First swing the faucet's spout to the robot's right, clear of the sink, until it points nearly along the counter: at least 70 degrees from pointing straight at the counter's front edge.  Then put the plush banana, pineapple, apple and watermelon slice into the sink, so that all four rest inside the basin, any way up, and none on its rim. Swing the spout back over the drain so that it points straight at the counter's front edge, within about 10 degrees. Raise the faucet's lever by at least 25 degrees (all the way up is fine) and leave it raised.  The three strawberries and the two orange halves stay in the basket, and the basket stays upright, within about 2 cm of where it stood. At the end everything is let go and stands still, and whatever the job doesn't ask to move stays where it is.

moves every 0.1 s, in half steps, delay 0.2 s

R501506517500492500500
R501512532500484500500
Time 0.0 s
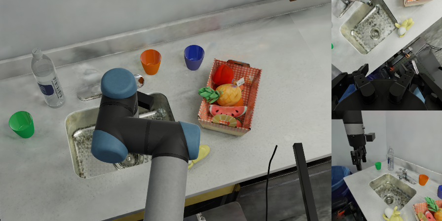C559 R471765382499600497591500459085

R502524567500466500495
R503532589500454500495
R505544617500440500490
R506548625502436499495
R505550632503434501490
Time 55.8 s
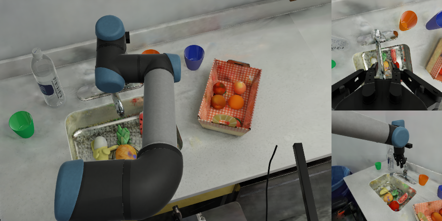C559 R460788450499599510600500507041

R505478473500500500527
R501490488502500499516
hold
hold
R498496496
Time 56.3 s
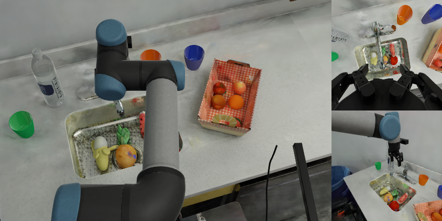C559 R462781441499599510600500507085

R498496496
R499496498
R497498499
hold
hold
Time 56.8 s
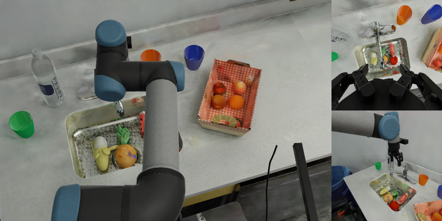C559 R462781440500599511600500507085

hold
hold
hold
hold
hold
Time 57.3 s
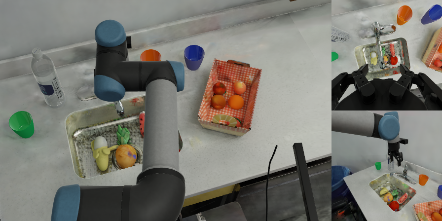C559 R461781440500599511600500507085

hold
hold
hold
hold
hold
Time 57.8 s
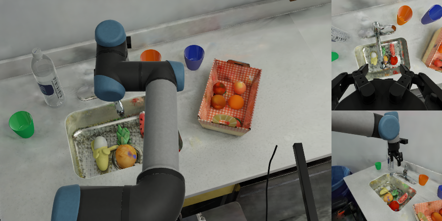C559 R461781440500599511600500507085

done
